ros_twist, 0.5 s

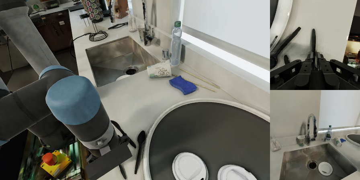R 245 -288 199, 0 0 -100, -99 -12 0, 7. Camera 302 -478 627, 19 70 -69, 91 -38 -14

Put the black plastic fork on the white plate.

twist: {linear: {x: 0.050, y: 0.139, z: 0.133}, angular: {x: 0.01, y: 0.00, z: 0.45}}
gripper: {position: 0.000}
